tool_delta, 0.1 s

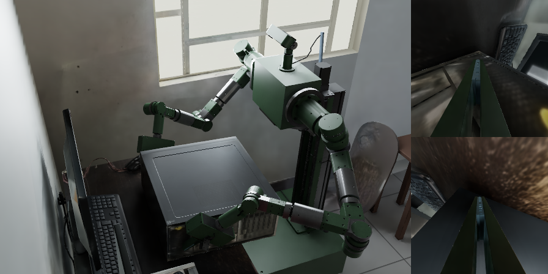R -221 1157 1417, -10 75 -66, 81 44 38, 0. L -64 1118 990, -71 71 6, -70 -68 -24, 0. Camera 1201, 0 56 83, 100 0 0

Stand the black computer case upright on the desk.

R492498493504499497500 L493503494496499501500
